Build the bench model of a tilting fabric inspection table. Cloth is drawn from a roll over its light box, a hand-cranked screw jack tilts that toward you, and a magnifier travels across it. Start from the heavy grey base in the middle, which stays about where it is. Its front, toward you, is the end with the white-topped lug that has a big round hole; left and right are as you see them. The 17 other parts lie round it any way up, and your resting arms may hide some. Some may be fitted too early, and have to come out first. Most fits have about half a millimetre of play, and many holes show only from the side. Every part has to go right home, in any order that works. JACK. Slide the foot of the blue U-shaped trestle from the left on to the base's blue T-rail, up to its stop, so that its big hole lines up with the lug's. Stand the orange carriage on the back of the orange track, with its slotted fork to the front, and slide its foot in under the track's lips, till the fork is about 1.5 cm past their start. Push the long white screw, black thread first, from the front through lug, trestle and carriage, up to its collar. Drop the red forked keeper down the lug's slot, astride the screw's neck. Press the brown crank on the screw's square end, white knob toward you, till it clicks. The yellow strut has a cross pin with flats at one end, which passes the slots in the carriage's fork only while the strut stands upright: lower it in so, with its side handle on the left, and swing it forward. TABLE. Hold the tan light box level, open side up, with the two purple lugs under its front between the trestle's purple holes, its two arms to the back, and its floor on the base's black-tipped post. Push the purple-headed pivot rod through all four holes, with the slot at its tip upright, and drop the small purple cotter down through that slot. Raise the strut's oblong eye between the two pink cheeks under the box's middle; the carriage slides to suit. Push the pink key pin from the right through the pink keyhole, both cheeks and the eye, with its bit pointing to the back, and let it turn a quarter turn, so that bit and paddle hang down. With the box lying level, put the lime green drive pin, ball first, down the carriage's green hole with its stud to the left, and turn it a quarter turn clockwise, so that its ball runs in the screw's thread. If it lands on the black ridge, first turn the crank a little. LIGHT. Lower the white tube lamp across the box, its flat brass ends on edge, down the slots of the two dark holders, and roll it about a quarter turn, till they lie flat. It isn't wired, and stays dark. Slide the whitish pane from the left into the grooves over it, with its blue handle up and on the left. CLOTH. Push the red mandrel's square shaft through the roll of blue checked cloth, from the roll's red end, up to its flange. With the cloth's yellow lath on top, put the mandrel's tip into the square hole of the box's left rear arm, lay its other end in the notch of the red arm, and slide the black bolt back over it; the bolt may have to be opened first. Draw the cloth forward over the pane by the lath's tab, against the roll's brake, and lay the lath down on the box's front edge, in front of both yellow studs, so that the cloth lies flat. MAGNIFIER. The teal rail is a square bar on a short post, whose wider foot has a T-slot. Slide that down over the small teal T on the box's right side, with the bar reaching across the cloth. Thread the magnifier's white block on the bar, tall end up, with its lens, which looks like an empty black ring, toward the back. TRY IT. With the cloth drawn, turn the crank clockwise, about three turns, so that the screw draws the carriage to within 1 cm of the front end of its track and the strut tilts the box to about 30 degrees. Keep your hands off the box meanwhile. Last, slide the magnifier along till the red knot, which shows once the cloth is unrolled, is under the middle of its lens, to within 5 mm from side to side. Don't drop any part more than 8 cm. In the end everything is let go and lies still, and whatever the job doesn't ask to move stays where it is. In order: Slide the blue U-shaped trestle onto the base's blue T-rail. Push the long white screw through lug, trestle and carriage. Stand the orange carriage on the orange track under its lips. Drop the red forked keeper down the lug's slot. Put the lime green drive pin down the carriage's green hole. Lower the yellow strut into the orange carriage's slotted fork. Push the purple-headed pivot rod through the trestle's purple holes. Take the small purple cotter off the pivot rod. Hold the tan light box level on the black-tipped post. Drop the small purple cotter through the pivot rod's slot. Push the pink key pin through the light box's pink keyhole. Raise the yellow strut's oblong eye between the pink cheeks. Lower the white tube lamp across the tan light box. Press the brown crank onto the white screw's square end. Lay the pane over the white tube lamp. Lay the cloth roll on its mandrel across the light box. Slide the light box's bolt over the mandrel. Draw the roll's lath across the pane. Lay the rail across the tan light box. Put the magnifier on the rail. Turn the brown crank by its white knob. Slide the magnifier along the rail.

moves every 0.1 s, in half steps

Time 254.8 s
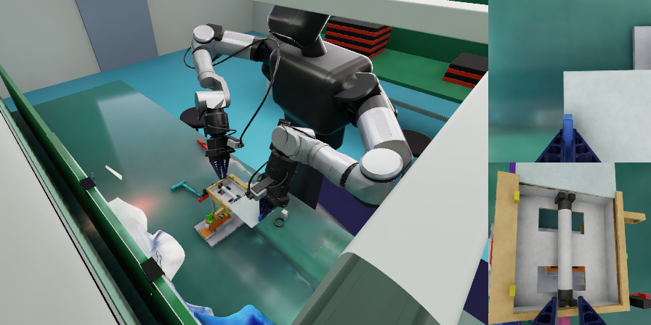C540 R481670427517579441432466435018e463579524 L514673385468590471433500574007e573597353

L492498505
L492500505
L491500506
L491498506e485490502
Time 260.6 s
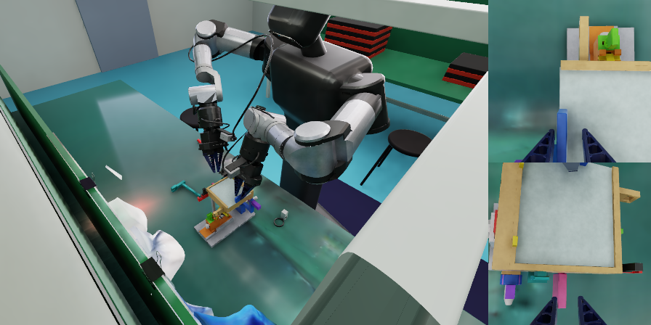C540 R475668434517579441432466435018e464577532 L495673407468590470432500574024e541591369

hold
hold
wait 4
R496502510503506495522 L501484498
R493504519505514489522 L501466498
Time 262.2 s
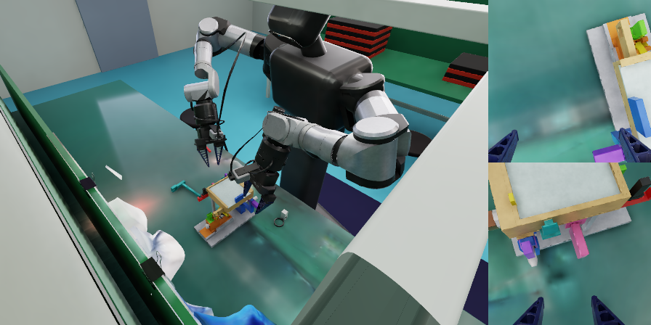C540 R470671448516582445409492460039e467575540 L505664390463591482458501591082e568579354

R491508530506518487500 L539510454500522500500
R491508530506518487500 L541514457499522502500
R492510531509522486500 L543518454497526501500
R492508528508520488500 L546520453498522499500
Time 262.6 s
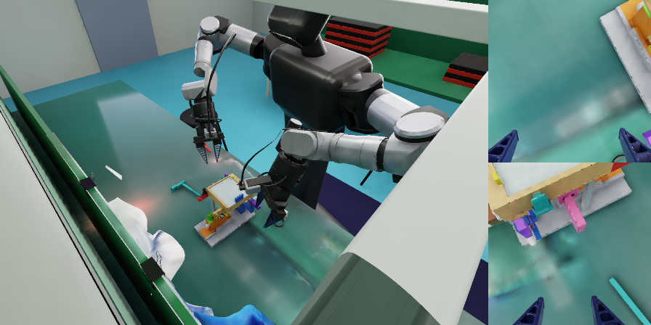C540 R468673454516583447404502474039e468575543 L513667380459590487476502597082e586575352

R493508529508518488500e508508517 L545522455496520502500
R490510531509522486500e507508519 L547528452493522503500
R489508529506522487500 L551530457494522501500
R492508528506520487500 L549530453492520502500
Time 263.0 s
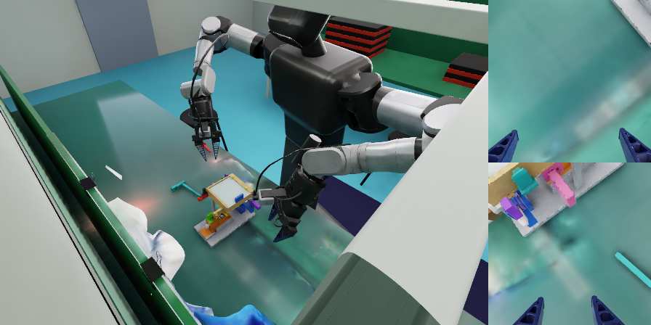C540 R466675460516584449401512489039e470576546 L522672370454589490493507599082e601571353

R491508530508522488500 L550532451492522502500
R491508530508522488500 L551532454492522502500
R492510531507522485500 L550530451489520502500
R491510532509522486500 L551532454489522502500
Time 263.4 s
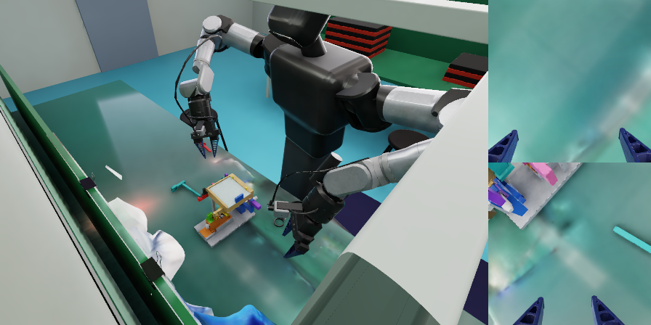C540 R464676467516586451403522506039e471575548 L531678360450586492511515598082e609568356

R490510531508520488500 L550530456492520502500
R491510530508522488500 L551530454490520501500
R490510534509524486500 L548528450489524502500
R493508529508520488500 L544524457491520499500
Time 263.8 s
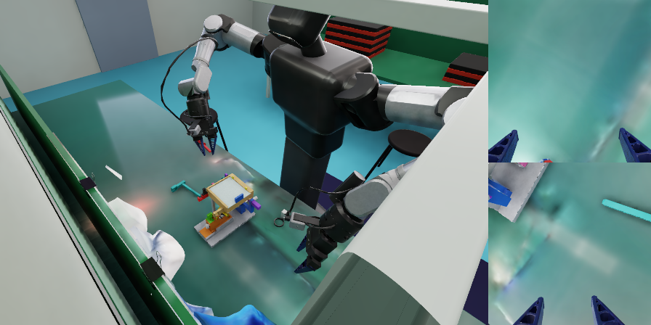C540 R462678473516587453407530523039e472575550 L540683351447585495527523594082e613567358

R490510531508524488500 L546522453491522499500
R491510537509528486500 L544522452490528501500
R492510531506520490500 L540520459491520499500
R492510531508520488500 L536518461493522500500
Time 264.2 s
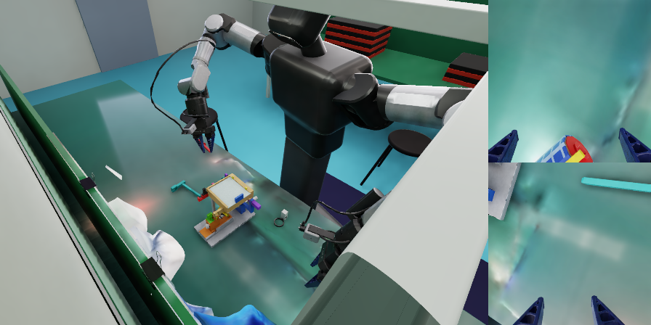C540 R460680479516588455415535540039e474575552 L547687343446584499544529585082e613568358

R489512540510530485500 L541520455493532500500
R490508527505520492500 L531514463494518498500
R493508526505518492500 L530512467495520497500
R491510537509528486500 L532514464494534498500
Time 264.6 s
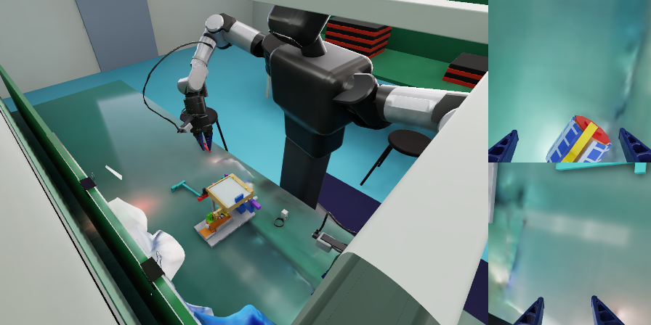C540 R458682486515589457427539556039e474575553 L553689336447585506560532573082e612571357

R486514548512534484500 L539516449492536497500
R485514545511534483500 L539514454493536496500
R485512545510534485500 L535512456494536494500
R484514547511534486500 L534510458496536495500e489544491
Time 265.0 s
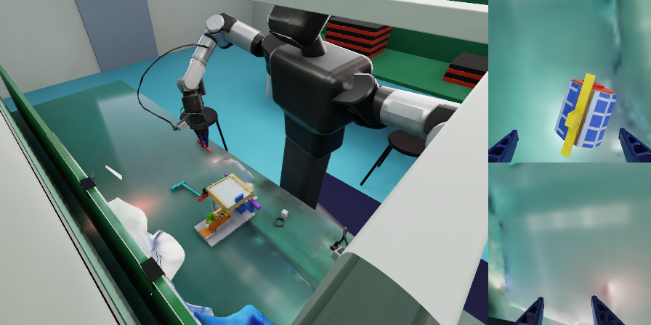C540 R455684495515591461449541575039e475575555 L560692327453586517579533552082e608577354

R485514545511534486500 L528508459498536496500e486550491
R487514544510534488500e507510511 L528508459497534498500
R488512545510534488500e507512511 L511528471495532497500
R485512545510534488500 L500548486497526498500
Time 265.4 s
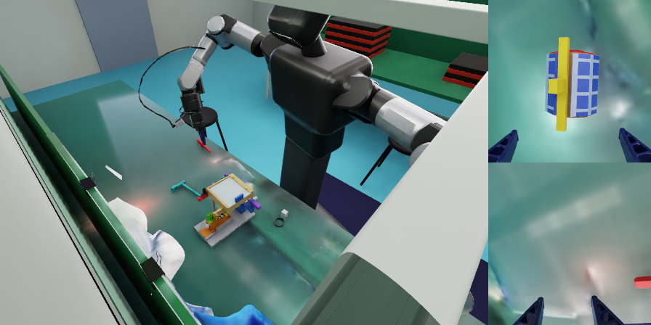C540 R452687505515592464474539588039e476577557 L564697321460588527590532530082e603588352

R484512544509534486500 L495532497500514500500
R485514545510534488500 L503508495
R488514545510536488500 L504498498
R489514543510534488500
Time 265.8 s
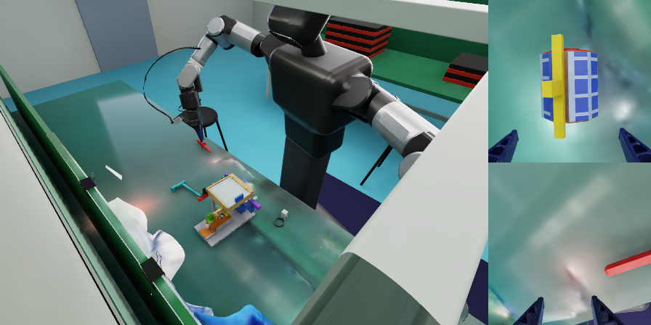C540 R449689514514593467501533594039e477578557 L563699321461588528591532526082e600593352

R487514546510534488500
R488514542510536488500
R487514544510536488500
R488514542509534489500
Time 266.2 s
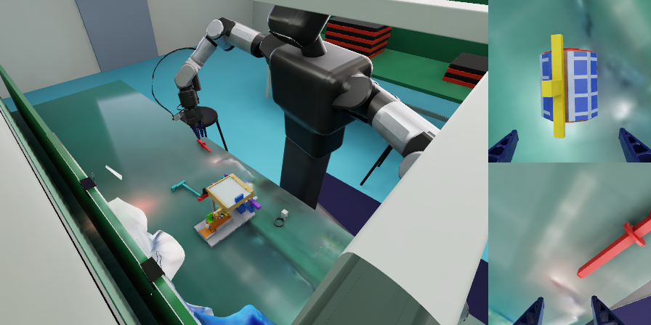C540 R445691523514594470529525592039e476580557 L563699321461588528591532526082e600593352

R485514545511534490500
R488514545509534489500
R487514544508536491500
R487514546511536490500
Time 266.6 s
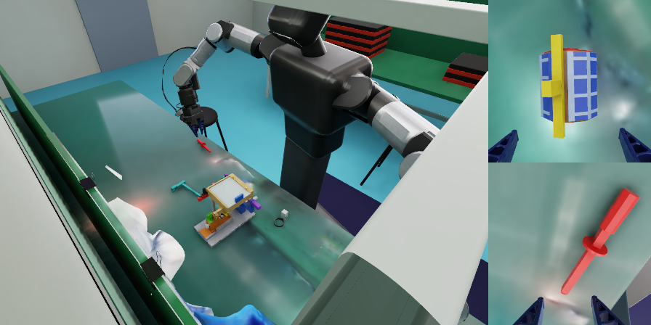C540 R442694533514595473554515583039e476582557 L563699321461588528591532526082e600593352

R488514545511536490500
R487514544510536492500
R487514544510534492500
R488512537507530493500
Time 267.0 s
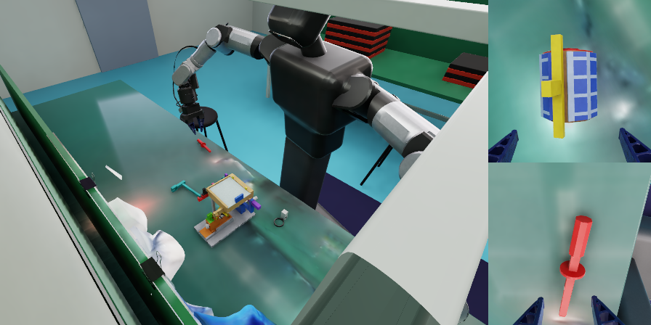C540 R439696542513596477574506567039e475586556 L563699321461588528591532526082e600593352

R493510526506520494500
R496516517505512496500
R500520504501508498500e502524501
R502520504501508498500e503522502
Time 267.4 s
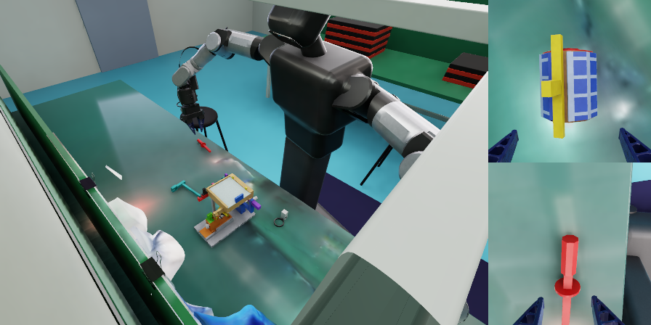C540 R439700545513597478580502559039e475590555 L563699321461588528591532526082e600593352

R499516502501506498500
R500514500501504498500
R498512499500506500500
R500512500
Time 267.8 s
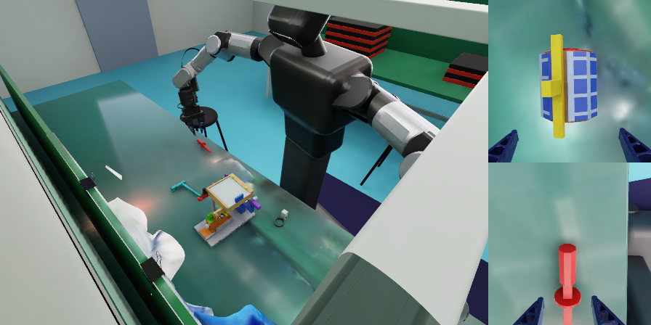C540 R439702546513597479583501556039e475592554 L563699321461588528591532526082e600593352

R500512500501504498500
R498512499
R501506498
hold
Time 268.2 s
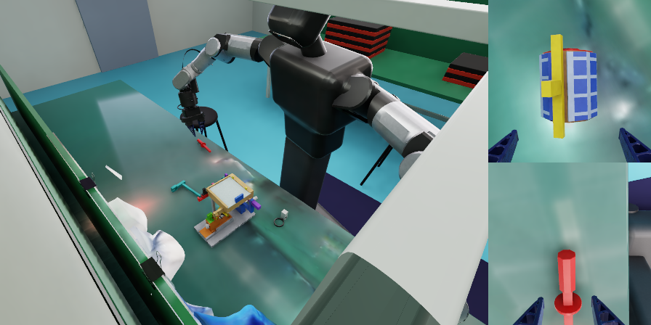C540 R438704546513597479584500555039e475594554 L563699321461588528591532526082e600593352

hold
hold
hold
R502518494 L492518505
R504532490 L486532510
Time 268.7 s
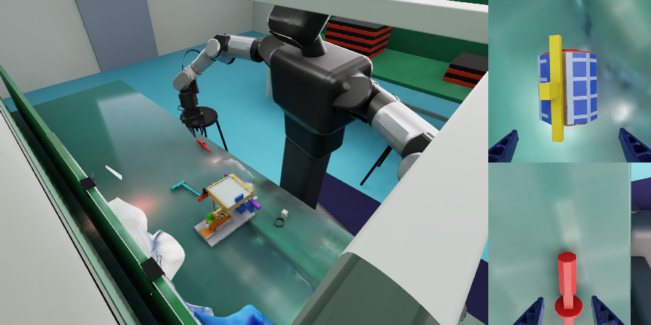C540 R439706546513597479584500555039e475595553 L563701321461588528591532526082e600594352

R506536490 L484534511
R500518496 L492518502
R500514496 L493516500
R500516496 L492518502
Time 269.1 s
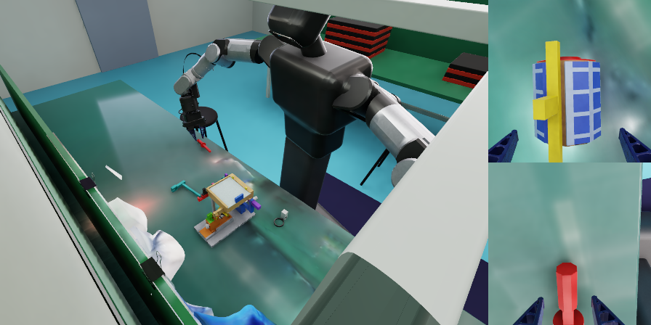C540 R439710545513597479584500555039e475599551 L561706323461588528591532526082e598598353

R504518493 L491518504
R500514496 L494512501
R500512496 L494510501
R500510496 L494510501
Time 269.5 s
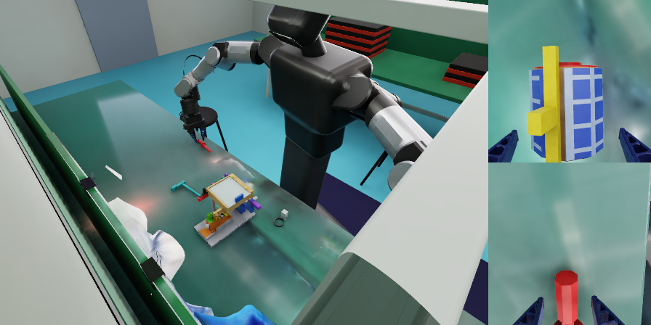C540 R440713544513597479584500555039e475602550 L560708324461588528591532526082e597600353

R500508496 L494512501
R500510496 L494510501
R502508497 L494508501
R502504497500502500461 L496506500498498499460
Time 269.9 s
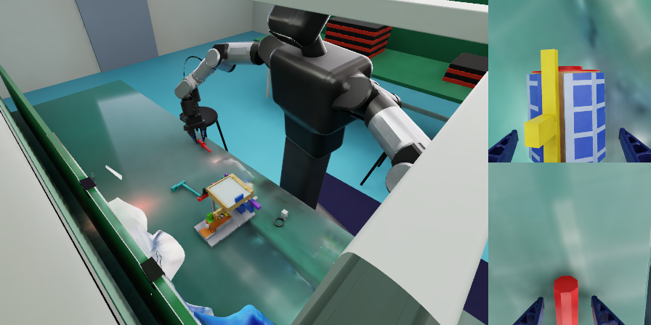C540 R440715544513597479584500555032e475603550 L559710324461588528591532527074e596601353

R499502497500502500461 L497504498498498499460
R499502497500500500475 L498500499500500500460
R501500498500500500485 L498498499500502500460
R501500498500500500485 L498500499500502500460
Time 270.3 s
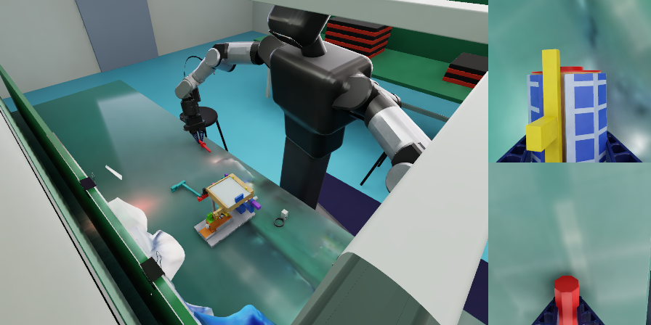C540 R440715544513597479584500554015e475603550 L559710324462588528591531527054e596601353

R501502498500500500485 L498500499499500502460
hold
hold
hold
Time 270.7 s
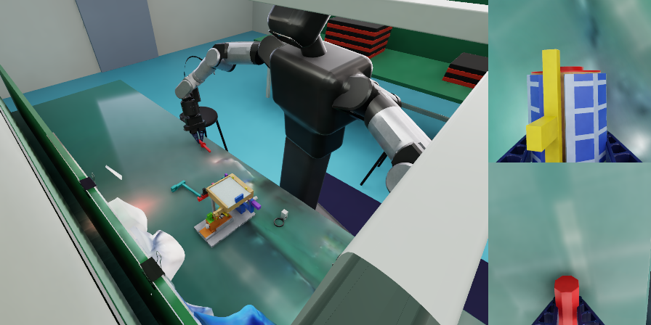C540 R440715544513597479584500554015e475602550 L559710324461588527591532527054e597600353

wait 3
R500478500 L500476500
R501456498 L499454502
R498450480491500506490 L478446512500498500490
R502460459485502512490 L461452532
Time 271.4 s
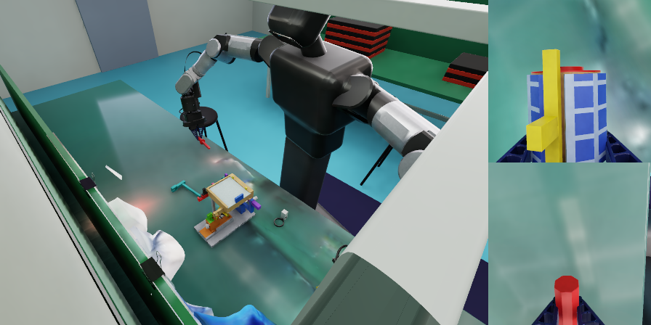C540 R440707541509597476584505553015e476594555 L557702325461588526591531528054e600591352

R508462450483504513490 L452452538502498501490
R511468445481504514490 L450458542502496501490
R507476440481504514490 L446464544502496501490
R508478439483504513490 L447468547502496501490
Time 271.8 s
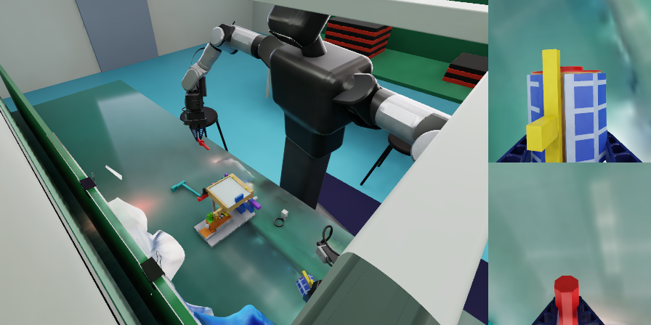C540 R440702529498593464585521549015e480585561 L547694333460588526589531532054e601581352

R505484463489502510490 L465480530
R506484461489502510490 L466480531502498501490
R504478446486504515490 L458476537
R507474433485504516490 L445470546502496501490
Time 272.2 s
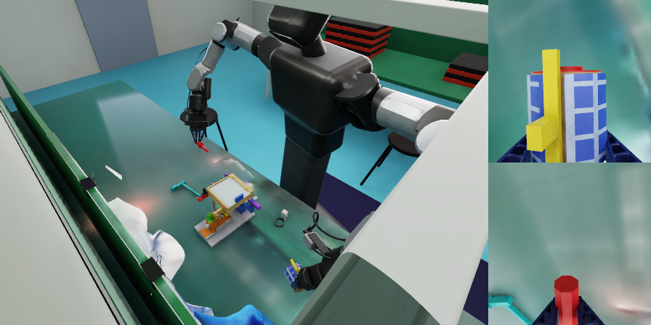C540 R441698519487589455583534545015e483582564 L538689340460588525588531535054e601577352

R508482458492502509490 L465480530
R508484458494500510490 L466480531499498502490
R502480444493502519490 L458476537500496500490
R510478433491502518490 L446468548501498503490
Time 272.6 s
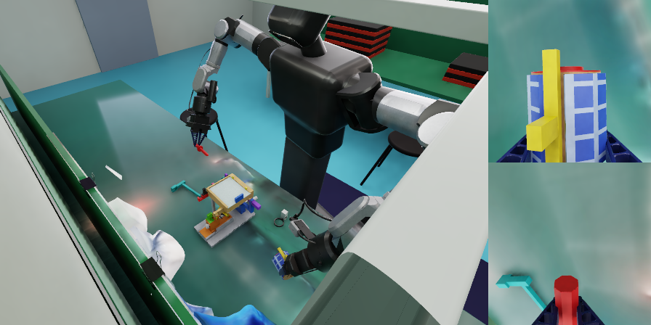C540 R442695508477584451579546541016e485580566 L530684347459588524587531538054e600574353

R510486459494500510490 L466480531e504500500
R508486458499502509490 L467480533502498501490e503502499
R505484444505504515490 L459476538
R509478425505502515490 L446470548501498503490
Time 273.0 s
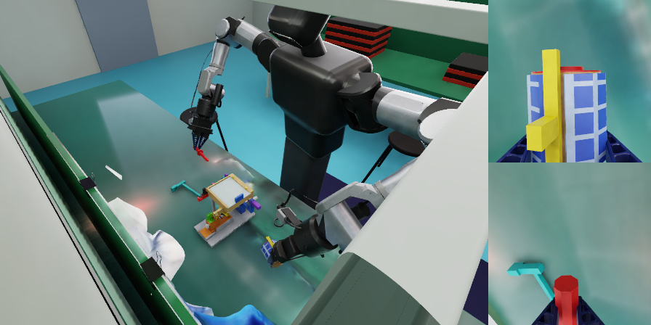C540 R443692498468582453575552540016e485580566 L522680354458588523586531541054e599573353

R508486450502502508490 L465480532
R507486452506502502490 L467480533501500503490
R502482444513506499490 L458476537501496503490
R504474427513504499490 L446468548
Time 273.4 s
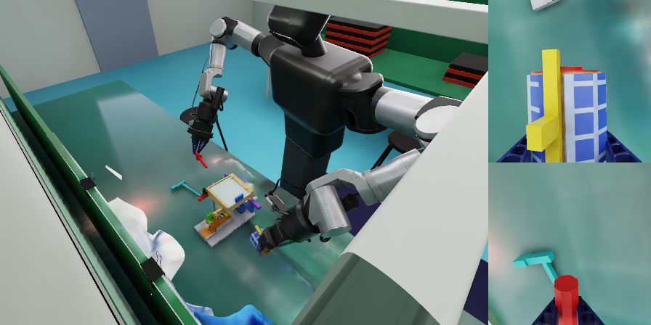C540 R443690487465585460576550541016e480579561 L514675361456587522584532544054e596572352

R502482452508502498490 L466480531
R498480454506500494490 L466480531502500501490e488506497
R494476446511502490490 L459476538502496501490e481506497
R490468430509502489490 L447470549501498503490
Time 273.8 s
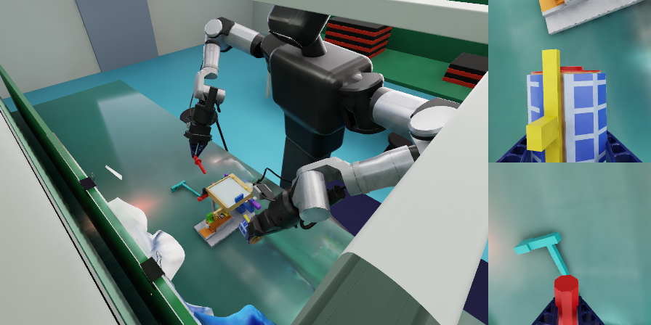C540 R444686476470590468580542543016e473579552 L505671368455586521583532546054e592572352

R490478456506500494490e480504471 L466480531
R488476459506498494490e484504473 L464482531501498503490
R490474449509500486490 L455480538499494502490
R483462430508496488490 L446476551499496502490
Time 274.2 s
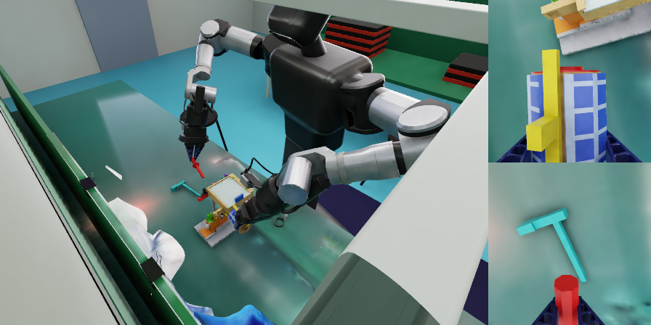C540 R444682467479594473583532547016e468579543 L497667375453586520581533549054e585572352

R482474458503498495490 L465484532
R482474458504496493490 L465488532499498502490
R486472451509492486490 L455490540500494500490
R479458432506490487490 L444486554500494500490e445518505
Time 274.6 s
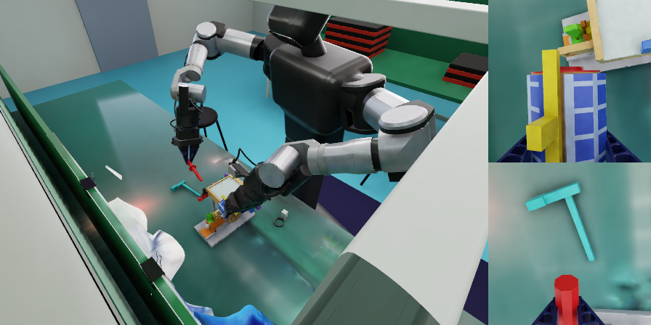C540 R442677457489597478582522553016e464579532 L488665383453586518579533552054e576573353

R481474459504496493490 L465490530e465516504
R482474460504496493490e491514459 L467496533500496500490
R486472455509490486490e491520440 L458502540498490499490
R482466443504490486490 L448496552498492499490
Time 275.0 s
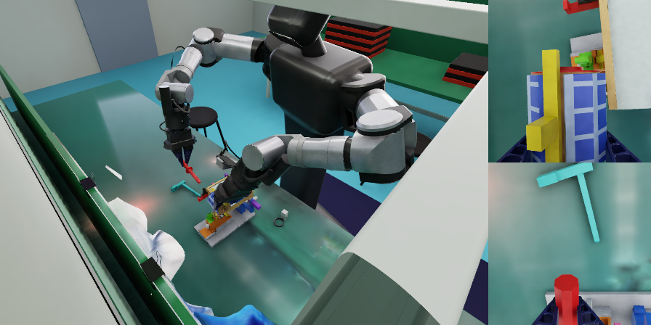C540 R440672448498599483579511560016e462581521 L480664391453587514576532557054e566576355

R480474464503496492490 L465496532
R488482474503498495490 L471498524497496501490
R497486475503496495490 L472502522497494501490
R498486473502496494490 L474502526498496499490
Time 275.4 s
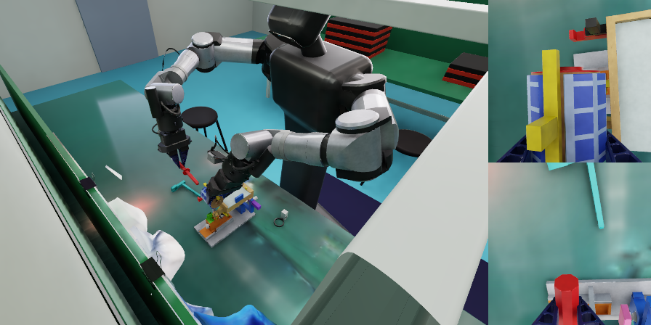C540 R439669442504599487577505563016e462582511 L475665397453588512574532560054e558577358

R497488479500498496490 L479500518e474516512
R496490483499498497490 L483498515497498501490e480516509
R499492487501498498490 L487502513
R499492487 L490502512500498500490
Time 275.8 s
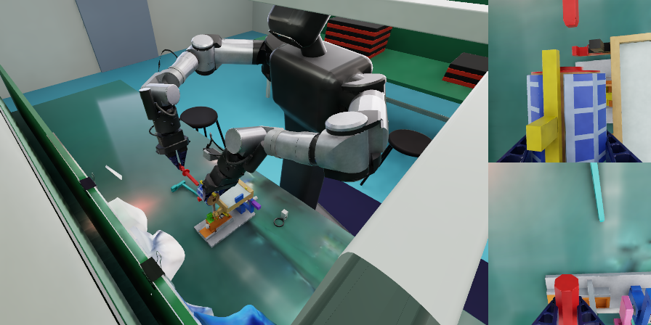C540 R439667439507599488576503565016e462583506 L472665400453588510573532560054e553580360

R498492489499500497490 L490502508
R498494492 L490500508500498500490
R496494491500500500490 L491500506
R499494490501498498490 L490498508
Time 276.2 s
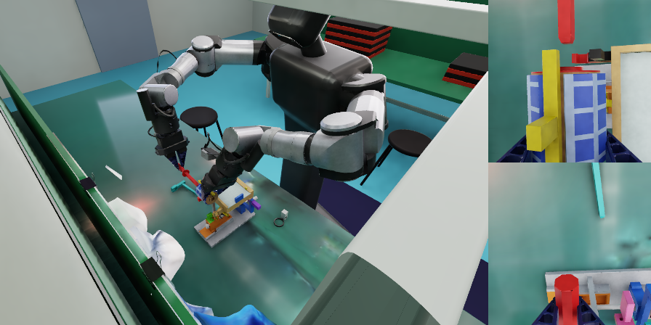C540 R440667438508599489576501565016e463583503 L470666402453588510572531562054e551580361

R498494492 L491498506498498499490
R496496495 L493496503
R497496498 L496496500
R499496497
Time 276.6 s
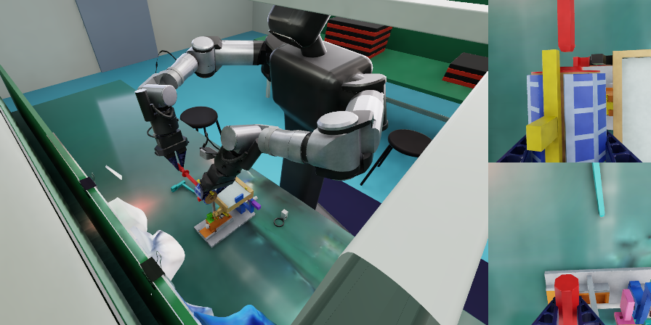C540 R439667437509599490576500565016e463583502 L469666402454588509572531562054e550581362

R499496497
hold
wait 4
R504500493499500502490
R508500488498500503490
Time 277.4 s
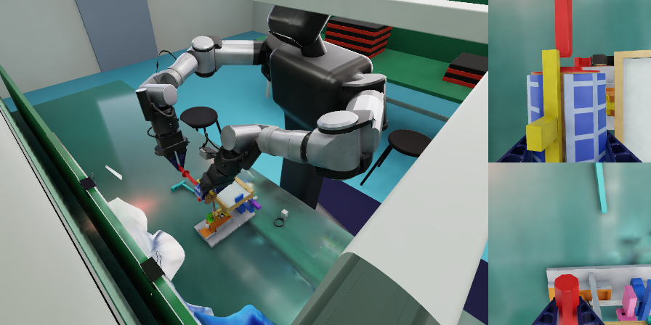C540 R440666436508599488576502565016e463583502 L469666402454588509572532562054e550580362

R505500492
R503500495
R505502496
R505502496
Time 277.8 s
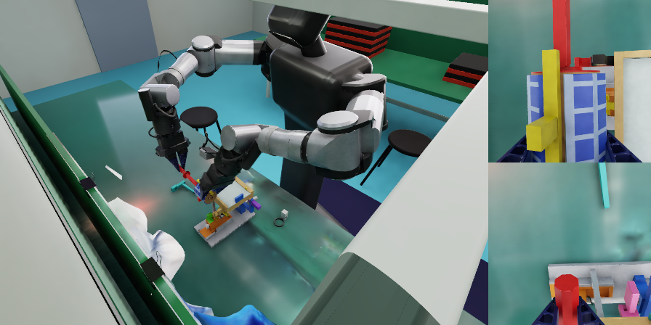C540 R441666434507599488576502565016e463583502 L469666402454588509572532562054e550580362

R505502496
R506502494
R505504496
R504502493
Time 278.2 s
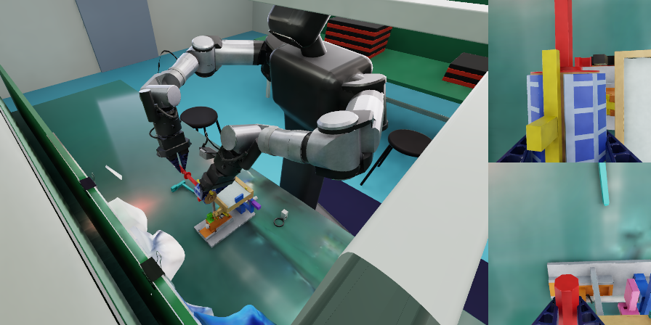C540 R442666433508599488576502565016e463583501 L469666402454588508572532562054e550580362

R507502493
R503502495
hold
hold
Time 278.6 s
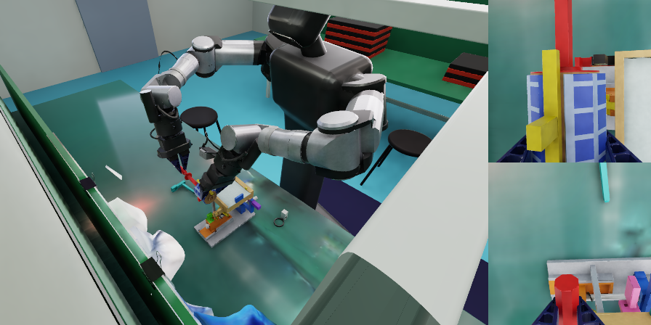C540 R443666432508599488576502565016e463583500 L469666402454588508572532562054e550580362

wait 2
R510502488
R523500475
R530500467
R528500468
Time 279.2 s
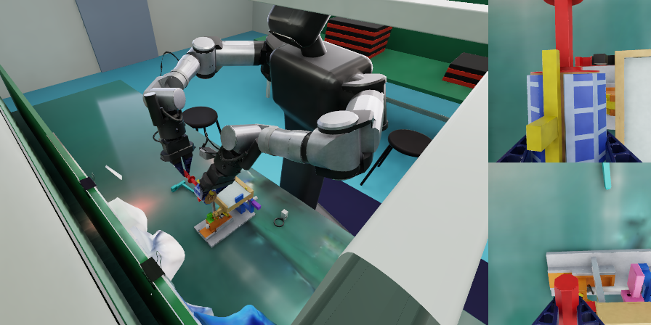C540 R447666427507599488576502565015e464583497 L469666402454588508572532562054e550580362

R527500469
R523500475
R516500482499500502490
R514500485
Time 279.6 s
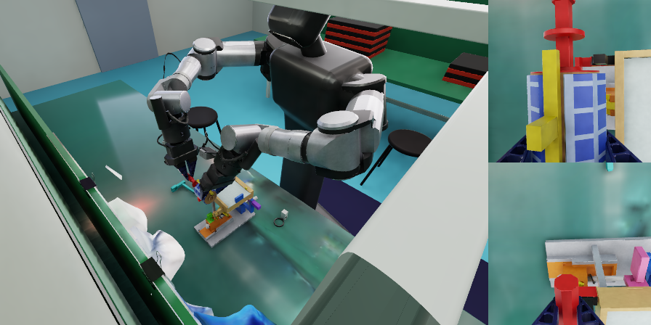C540 R451666423507599488576503565015e465582494 L469666402454588508572532562054e550580362

R511500486
R510500488
R508500491
R507500493
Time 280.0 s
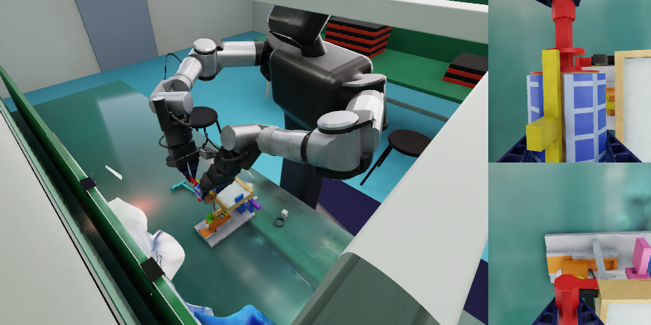C540 R453666420507599488576503565015e465582493 L469666402454588508572532562054e550580362

R507500493
R507500493
R507500493
R503500495
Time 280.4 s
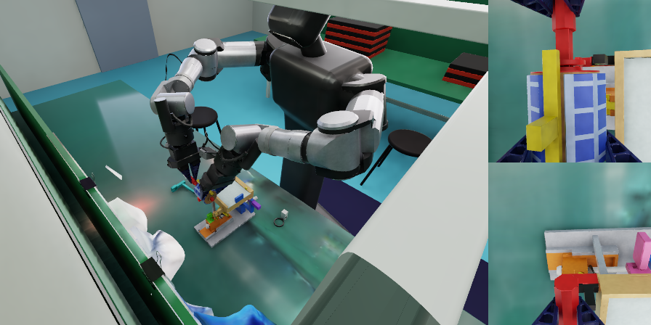C540 R454666419507599488576503565015e466582492 L469666402454588508572532562054e550580362

hold
hold
hold
L500500500500500500524
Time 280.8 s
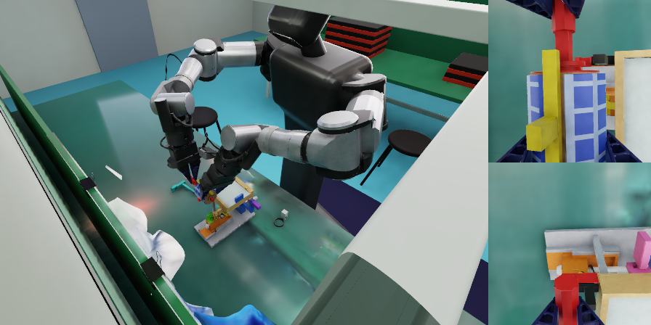C540 R454666419507599488576503565015e466582491 L469666402454588508572532562055e550580362

L500500500500500500524
L500500500500500500519
hold
hold
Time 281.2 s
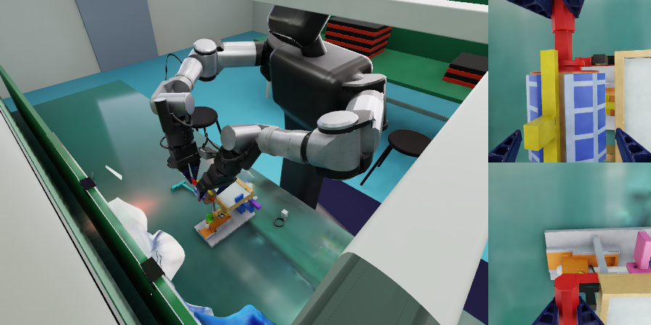C540 R454666419507599488576503565015e466582491 L469666402454588508572532562076e551580361

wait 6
L509500489
L520500480
R503512499 L536502459
R503522499 L543504454
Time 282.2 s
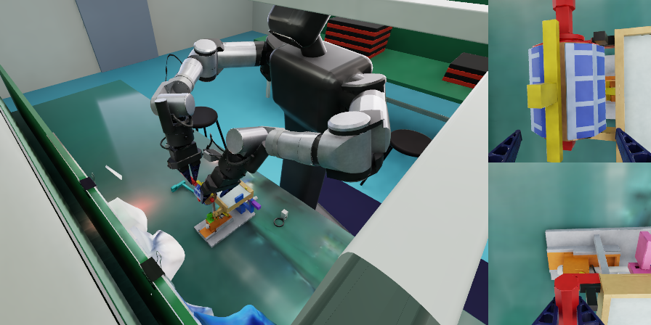C540 R454667419506599487576503565015e466583491 L474665397453588509572532562076e555579359

R502522501 L534506465
R500518500501500498490 L528506475
R500516500 L526504474
R502514501 L524506473
